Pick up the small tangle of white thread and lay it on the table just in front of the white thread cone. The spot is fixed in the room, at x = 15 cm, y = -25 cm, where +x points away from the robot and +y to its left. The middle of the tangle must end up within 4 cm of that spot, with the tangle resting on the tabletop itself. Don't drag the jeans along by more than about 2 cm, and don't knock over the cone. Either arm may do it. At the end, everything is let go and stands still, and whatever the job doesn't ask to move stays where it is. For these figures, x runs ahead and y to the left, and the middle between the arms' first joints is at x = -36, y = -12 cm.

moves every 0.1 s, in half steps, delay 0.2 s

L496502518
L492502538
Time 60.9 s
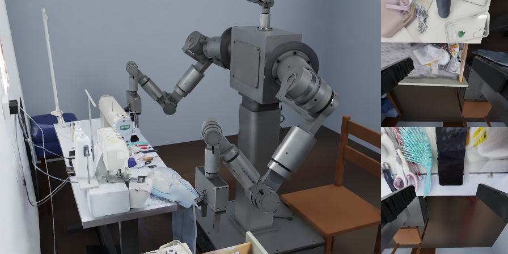C520 R418701810498600501464499593096e467684836 L513698555498600498463501593096e561684572

L487504563500500500489
L482506583500500500489
L476508604501506502488
L474508616500510504490
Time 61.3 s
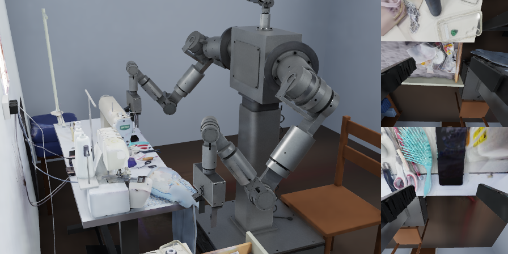C520 R418701810498600501464499593096e467684836 L510699567498600498463502593086e559686580

L474508621500512504487
L474508621500514504489
L475508618500512504487
L475508620500512504489
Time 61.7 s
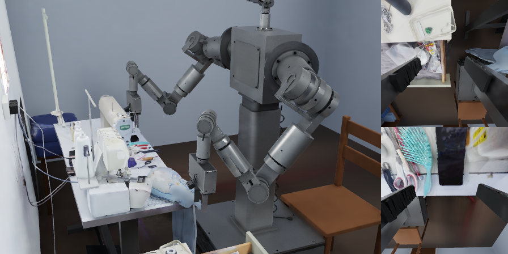C520 R418701810498600501464499593096e467684836 L504701593495600497471501596068e558687596

L475508620501514506487
L475508618501514506489
L475508620498512505487
L475506620498512505489
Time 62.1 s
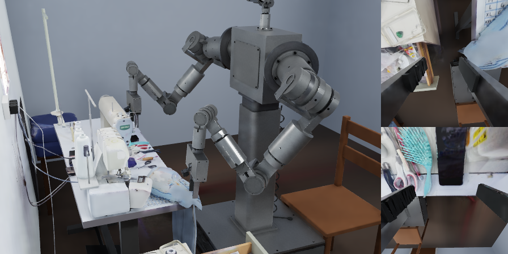C520 R418701810498600501464499593096e467684836 L498703619490599498481500598049e557686611

L477506619500514504492
L476508617500512504494
L479506605500510504500
L483504594499510503500
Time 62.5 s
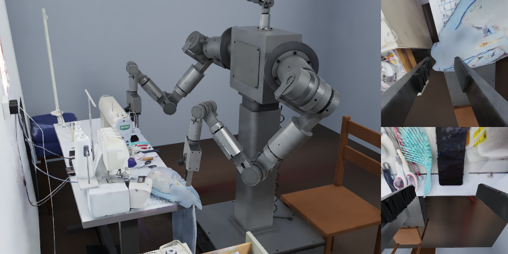C520 R418701810498600501464499593096e467684836 L493704642486599498489500599035e557684622

L485504573499508503500e478484509
L486502556499506503500e477488494
L489502535499504503500
L495500525
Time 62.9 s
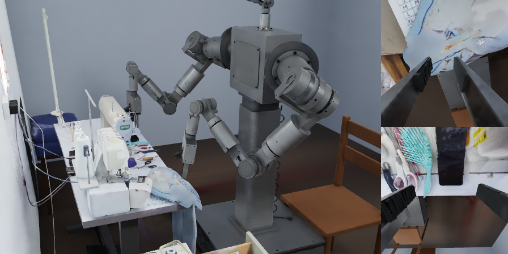C520 R418701810498600501464499593096e467684836 L489706661484599499495500600034e555681629

L498500514
L500500504e491498491
Le492500488
hold
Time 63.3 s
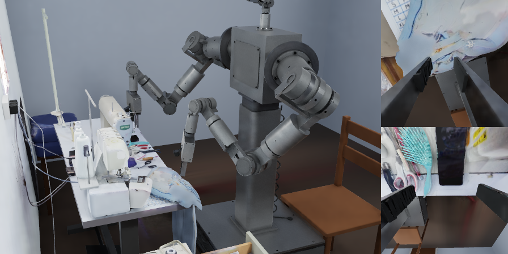C520 R418701810498600501464499593096e467684836 L488706666483599499497500600034e553679630

hold
hold
L494502510
L489502519
L481504530
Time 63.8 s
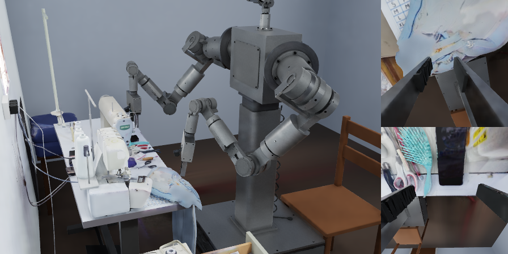C520 R418701810498600501464499593096e467684836 L487706666483598499497500600034e552679629

L474508542e466478499
L472514543e463478494
L472518537
L481520530
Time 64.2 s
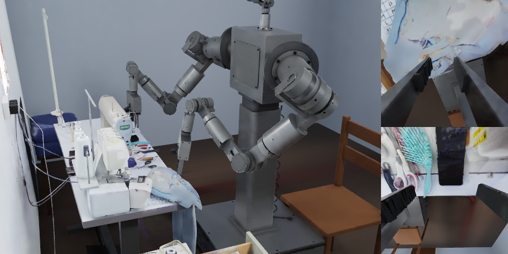C520 R418701810498600501464499593096e467684836 L482708675483598499497500600034e547676631

L488522520
L493518513e483494484
L496512506e481494476
L496506497
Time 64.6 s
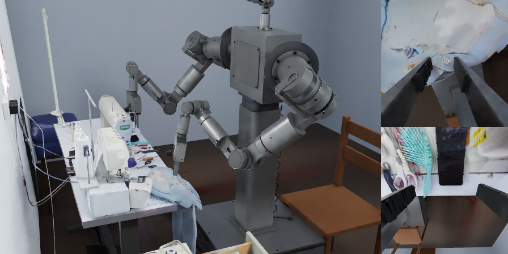C520 R418701810498600501464499593096e467684836 L479712680483599500497500600034e545674632

hold
hold
hold
L501506502
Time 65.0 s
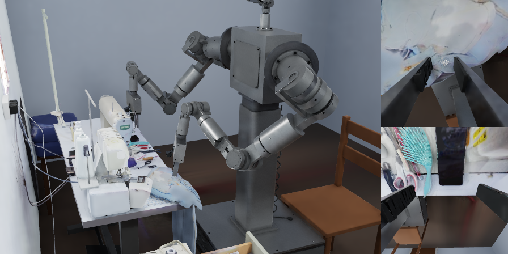C520 R418701810498600501464499593096e467684836 L479714680483598499497500600034e543673629

L503512505
L502518504
L501522502e492500479
L502518499e488498477
L498510496
